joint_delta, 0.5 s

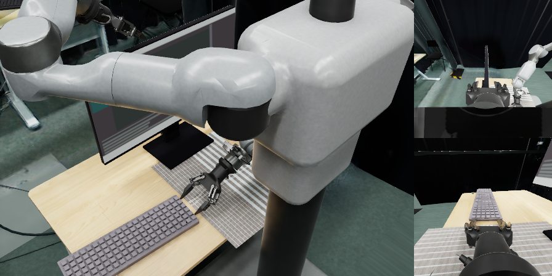R joints -40 59 -47 65 23 18 -27, 316 79 14, 8 88 -47, 100 -9 0, 81. L joints -32 -56 62 -66 -52 22 64, 600 13 497, 3 -74 -67, -100 -4 0, 64. Camera -330 579 1044, 55 -50 -67, -68 -74 -1

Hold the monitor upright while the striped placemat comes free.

R476397504649467468570499 L532475503508500488469492
